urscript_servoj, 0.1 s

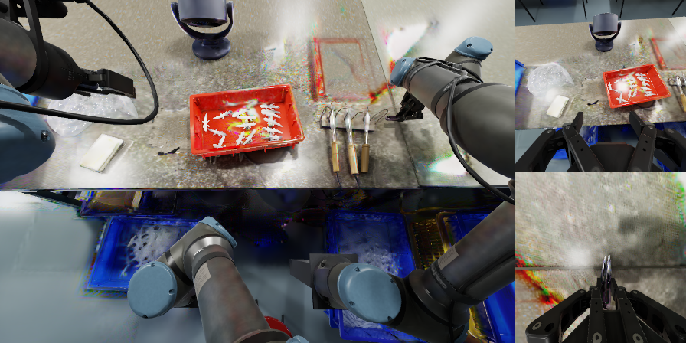R joints -108 -126 -84 -59 91 72, 614 -587 44, -1 0 -100, -100 0 1, 22. L joints -46 -54 -109 -85 71 42, 381 306 428, 50 -1 -86, -3 -100 -1, 88. Camera 80 6 753, 37 1 -93, 1 -100 0
servoj([-1.8879, -2.2017, -1.4731, -1.0345, 1.5949, 1.2548]) # right
rq_move(192) # right
servoj([-0.8068, -0.9461, -1.9096, -1.4757, 1.2379, 0.7260]) # left
rq_move(0) # left

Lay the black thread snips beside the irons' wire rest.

servoj([-1.8878, -2.2164, -1.4822, -1.0106, 1.5947, 1.2544]) # right
rq_move(255) # right
